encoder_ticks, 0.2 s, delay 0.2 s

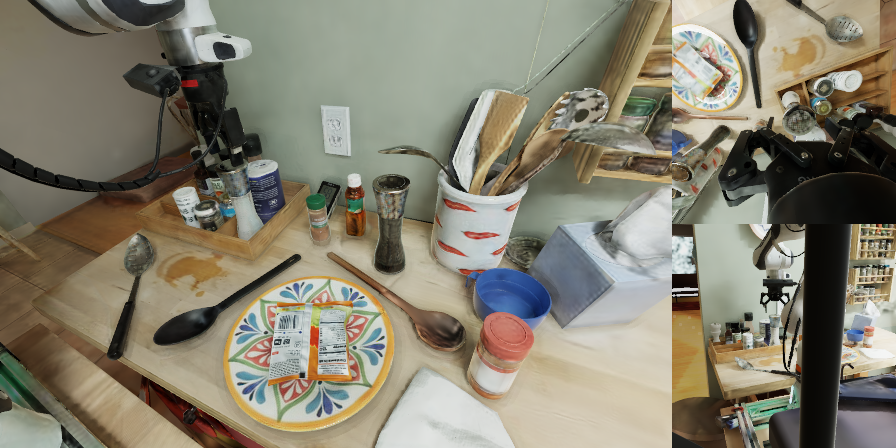R joints 27 -10 -29 -133 -5 125 17, 485 -18 214, -1 1 -100, 29 96 1, 88. Camera 108 -494 449, 68 43 -59, 48 -87 -8
2360,1930,1718,534,1988,3468,2243,88

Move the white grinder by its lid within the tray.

2361,1975,1714,520,2007,3524,2223,88
